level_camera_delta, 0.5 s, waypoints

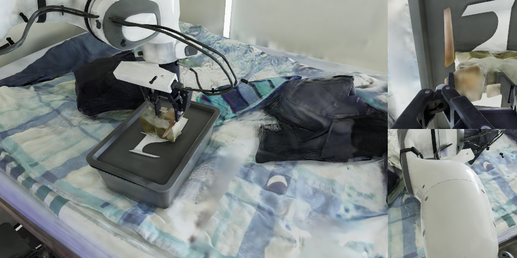R -68 431 569, 1 100 1, -89 0 45, 56. Camera 657, 0 65 76, 100 0 0

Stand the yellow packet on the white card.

R499496502500500500505
